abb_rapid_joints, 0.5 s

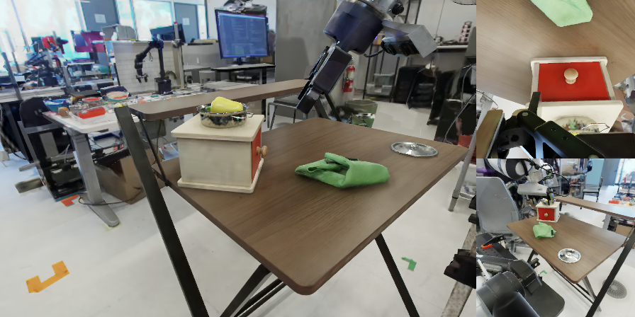R joints -18 27 31 -131 3 182 -31, 624 170 146, 41 29 -87, -57 82 1, 88. Camera 352 568 248, 69 -61 -39, -67 -74 -4
MoveAbsJ [-18.1,27.4,31.2,-130.7,3.4,181.8,-30.8], vmax, fine, tool0;
g_MoveTo 88.4;

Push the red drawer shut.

MoveAbsJ [-17.4,26.9,30.5,-131.0,3.4,182.0,-30.8], vmax, fine, tool0;
g_MoveTo 88.1;
